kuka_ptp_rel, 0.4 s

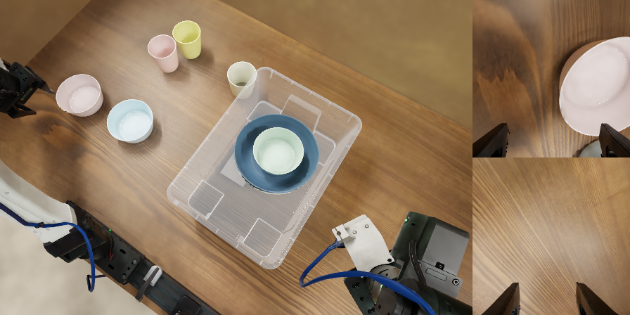R joints 8 76 70 -72 9 -54, 257 -240 203, 22 -13 -97, 84 -48 25, 40. L joints 65 110 84 -60 10 -19, 188 575 106, 19 -1 -98, 97 -12 19, 64. Camera 155 -39 755, 25 19 -95, 55 -83 -2

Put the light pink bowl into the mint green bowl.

R: GRIP(40.1)
L: PTP_REL {A1 0.07, A2 -0.22, A3 -0.09, A4 -0.29, A5 -0.03, A6 -0.15}
L: GRIP(63.9)
